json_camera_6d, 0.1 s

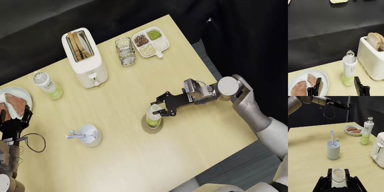R 41 44 797, -94 28 18, -20 -91 35, 27. L -436 51 740, -21 -79 58, 98 -19 9, 70. Camera 966, 0 -36 -93
{"right": {"position": [0.041, 0.044, 0.797], "rotation": [-0.258, -0.298, -0.919, -0.202, -0.914, 0.353], "gripper": 0.027}, "left": {"position": [-0.436, 0.051, 0.740], "rotation": [-0.042, -0.585, -0.810, 0.977, -0.194, 0.090], "gripper": 0.070}}

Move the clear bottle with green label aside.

{"right": {"position": [0.030, 0.019, 0.785], "rotation": [-0.256, -0.300, -0.919, -0.166, -0.923, 0.348], "gripper": 0.021}, "left": {"position": [-0.436, 0.051, 0.740], "rotation": [-0.042, -0.585, -0.810, 0.977, -0.194, 0.090], "gripper": 0.070}}
